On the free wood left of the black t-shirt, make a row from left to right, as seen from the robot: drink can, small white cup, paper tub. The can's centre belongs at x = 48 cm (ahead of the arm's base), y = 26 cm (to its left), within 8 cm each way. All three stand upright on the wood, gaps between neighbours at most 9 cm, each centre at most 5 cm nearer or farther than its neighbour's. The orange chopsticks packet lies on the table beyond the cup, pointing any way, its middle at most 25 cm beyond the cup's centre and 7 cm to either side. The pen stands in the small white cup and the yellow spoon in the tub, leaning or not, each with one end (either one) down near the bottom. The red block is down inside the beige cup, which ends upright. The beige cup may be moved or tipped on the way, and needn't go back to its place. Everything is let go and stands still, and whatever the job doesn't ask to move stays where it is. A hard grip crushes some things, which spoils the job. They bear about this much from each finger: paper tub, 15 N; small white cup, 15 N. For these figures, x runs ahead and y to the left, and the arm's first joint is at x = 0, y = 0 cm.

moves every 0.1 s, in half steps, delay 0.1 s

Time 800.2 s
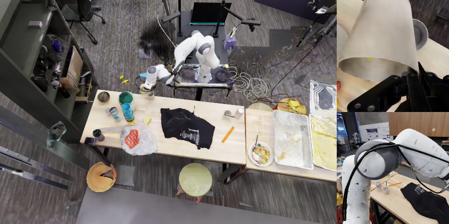C561 R452927544487599511593508535006e559819588

R540508603548496509494
R533512593549496511494
R524510568538500508494
R513514554536502510494
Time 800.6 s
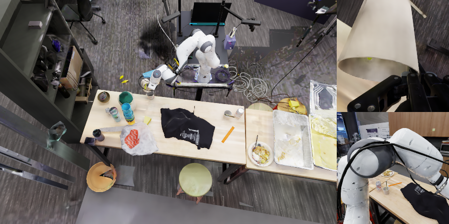C561 R457931558481592533591503541006e562817590

R505516546534504511494
R498518542537504512494
R495516533528504511494
R490516530526506509494
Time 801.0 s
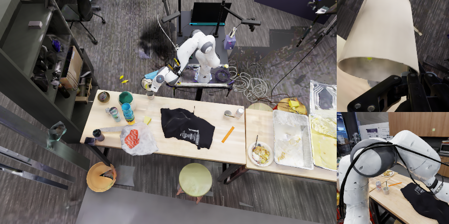C561 R459934561477586545590502543006e562818588

R487512529526506509494
R486510531526506509494
R485508527526504511494
R482508526526504511494
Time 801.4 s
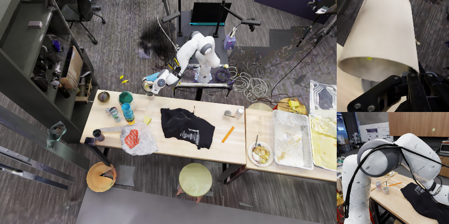C561 R459937563475582551590500543006e560819585

R482506524526506511494
R481502520521506509494
R480496516517506508494
R480490516513504509494
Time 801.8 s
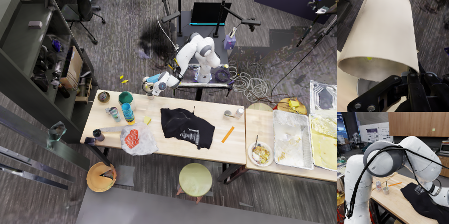C561 R459939564474578556591499542006e559821582

R480486516510504507494
R482486516510504507494
R484486515510504507494
R487490512508504506494
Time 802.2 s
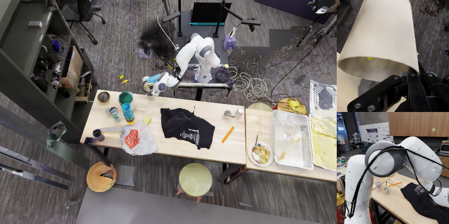C561 R458938565473577558591500542006e559821582

R491496507505502503494
R495500504
hold
hold
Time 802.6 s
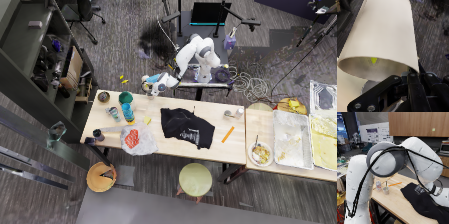C561 R456938566473575561591500541006e558822581

hold
hold
hold
hold
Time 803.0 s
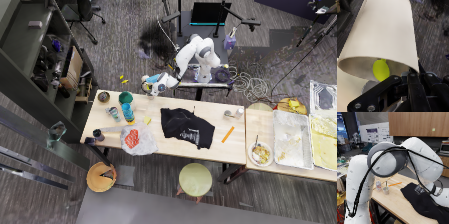C561 R456938566473575561591500541006e558822581

hold
R502506499512500505494
R502514499523500508494
R501522498532500512494
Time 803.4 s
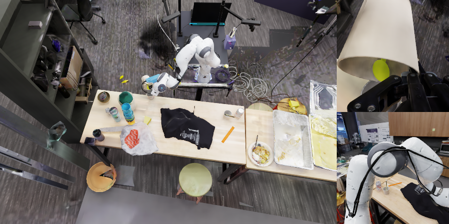C561 R457938567472573563591500541006e558822580

R500528494537500512494
R497526488539500514494
R496520487539500514494
R496512485540500516494
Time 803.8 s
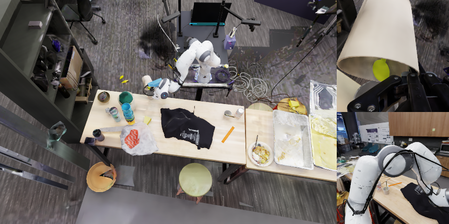C561 R458940566468558575591498541006e556827572

R495508483540500516494
R495506483539500514494
R495508483539502514494
R496508485539502514494
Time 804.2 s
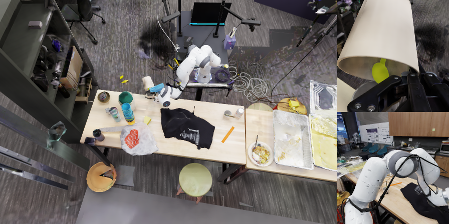C561 R459940564464539584591497541006e555835562

R496510485539502514494
R495510489528500511494
R492510494516500506494
R492508500507502502494
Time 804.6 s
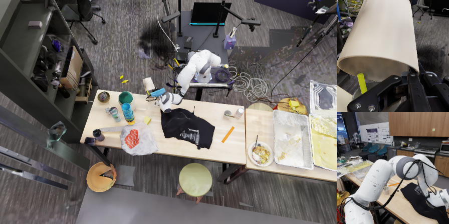C561 R459941562461522590591496540006e555843554

R493502504
R495502505
R500504506
R502508506
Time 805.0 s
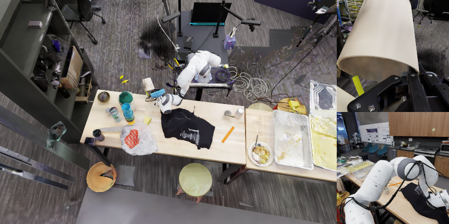C561 R458940561461519590592497540006e554845552

R504508505
R503508503
R503506503
R502504501
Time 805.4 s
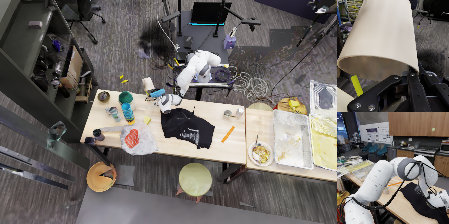C561 R458941562462519590592496540006e554845552

hold
R503502497
R503502497
R503502497
R504502499
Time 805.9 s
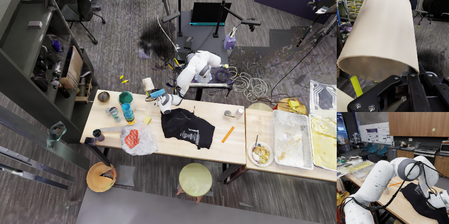C561 R458941562462519590592496540006e554845552

R504502499
hold
hold
hold
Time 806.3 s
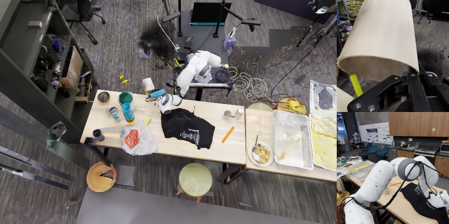C561 R458941562462520591592495539006e554844554

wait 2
R498474509491500496494
R494448516479498493494
R495432518466498489494
R499426519454498484494
R509440510447498482494
R519458501444496481494
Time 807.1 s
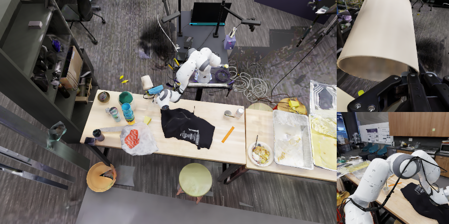C561 R455933563465533588592496539006e555837560

R524474491444496481494
R527484486444494481494
R526488482445494482494
R526490482445494482494
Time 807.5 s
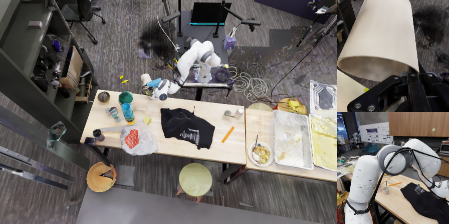C561 R457926560470561573592499539006e559825574

R526488480447496482494
R526486480447496482494
R524488476446496484494
R522490475446496484494
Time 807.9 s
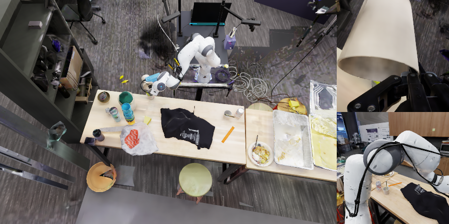C561 R458923557476578557592500539006e562820583

R523494471446498486494
R524498466446498486494
R524504462447500488494
R524508460447502488494
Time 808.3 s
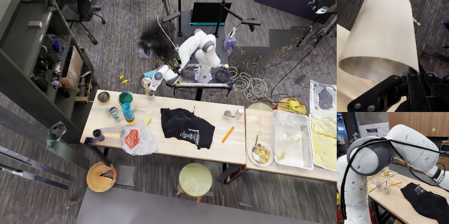C561 R460921552484593534593502538006e565816590

R523510458449504490494
R523512458449506490494
R521512457449506490494
R519512459448506492494
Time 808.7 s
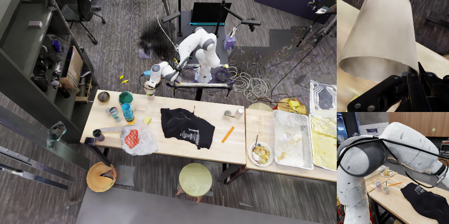C561 R462922545492599509594505534006e566815594

R518510462448506492494
R519510463450508492494
R519510463450508492494
R517512464452508493494
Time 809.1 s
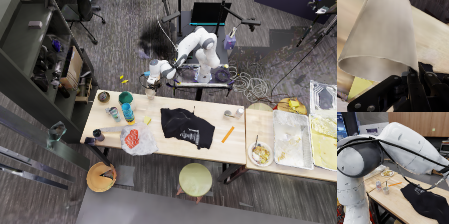C561 R465922537499598482596506528006e566815595

R514522469452508493494
R513534471452508493494
R509558479453508495494
R504580484457506494494
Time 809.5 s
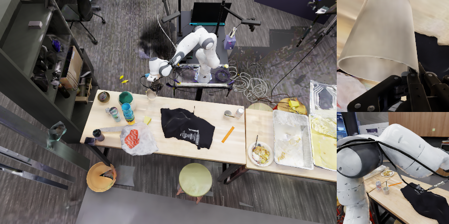C561 R468924528505587452597507523006e565815595

R500592494463506496494
R498592499472504496494
R500582500478502496494
R501560502487500498494
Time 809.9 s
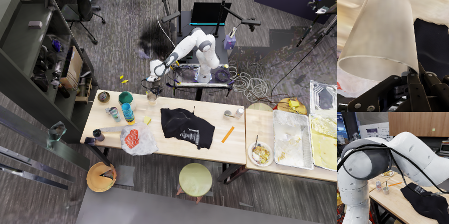C561 R468933526506577437598508520006e560817592

R499550504491500498494
R499542504493500498494
R497538505493500498494
R496538507
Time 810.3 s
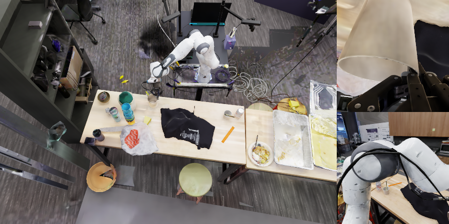C561 R469939525507573432598509519006e556819590

R495532510
R495532510
R496534509500502500494
R496536509
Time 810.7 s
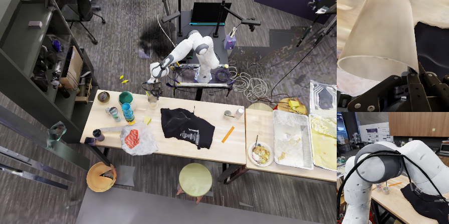C561 R469941524508571430598509519006e554821589

R497534511
R498530513
R496524514
R495520512
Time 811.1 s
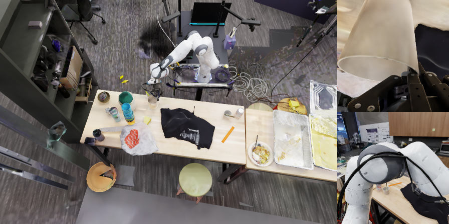C561 R469943524507571430598509519006e553821588

R495518512
R496512507
R497506505
hold
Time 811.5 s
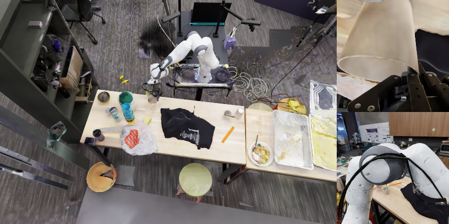C561 R468945526507571430598508519006e552822587

hold
hold
hold
R501500502500500500534
R501500502500500500534
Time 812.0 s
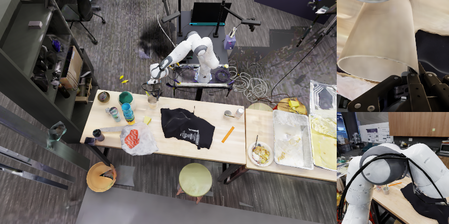C561 R468945526507571430598508519007e552822587

R501500502500500500531
R501500502500500500522
R500472508500500500513
R499444517
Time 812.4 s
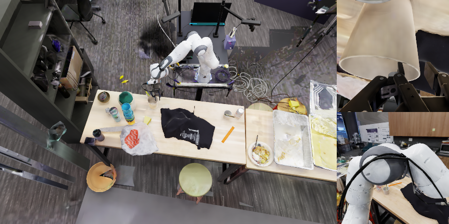C561 R468945526507571430598509519040e553822588

R489424512501508498500
R483412505503518495500
R468432484506532492500
R456460469510542491500
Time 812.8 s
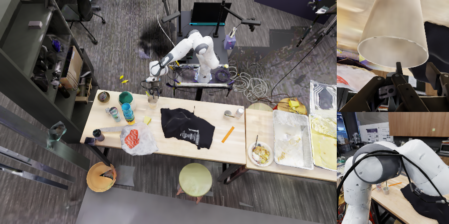C561 R464937527502570429599509513040e555820590

R448484455512548490500
R442496444510552491500
R435502440509556489500
R429508439509556489500
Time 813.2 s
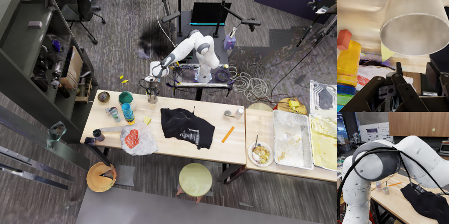C561 R455932521488573433599506490040e557820588

R422510439507558490500
R420510438508558491500
R417510436508558491500
R417510436508558491500
